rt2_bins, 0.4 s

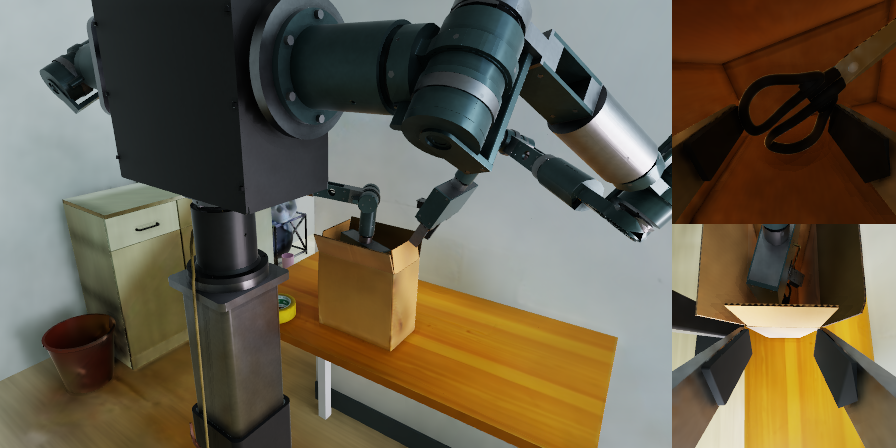R 508 -124 304, -1 49 -87, 100 2 0, 51. L 495 40 104, -1 8 -100, -24 -97 -8, 70. Base. Camera -369 -563 685, 74 58 -34, 62 -78 0

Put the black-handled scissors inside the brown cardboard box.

0 128 128 128 128 128 128 94 128 127 113 124 128 128 160 128 128 128
